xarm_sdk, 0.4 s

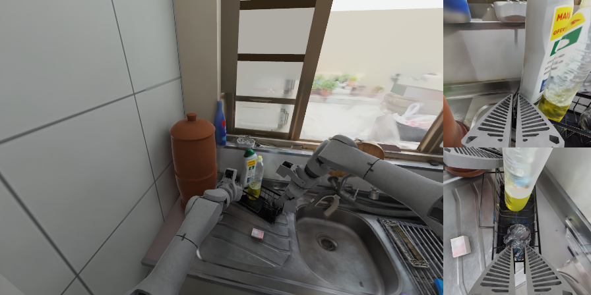R 628 -234 93, 29 25 -93, 76 -65 6, 19. L 723 -54 115, 82 -30 -48, -35 -94 0, 7. Base. Camera 56 25 700, 87 -1 -50, 0 -100 0
right.set_servo_cartesian([628.0, -234.0, 93.4, 176.2, -22.0, 51.0])
right.set_gripper_position(135)
left.set_servo_cartesian([723.1, -54.0, 115.1, 179.7, -61.2, -19.9])
left.set_gripper_position(47)
base.move(0.0, 0.0, 0.0)

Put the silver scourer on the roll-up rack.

right.set_servo_cartesian([628.3, -232.2, 94.3, 176.4, -21.9, 51.0])
right.set_gripper_position(105)
left.set_servo_cartesian([721.2, -53.0, 109.1, 179.9, -60.3, -20.1])
left.set_gripper_position(45)
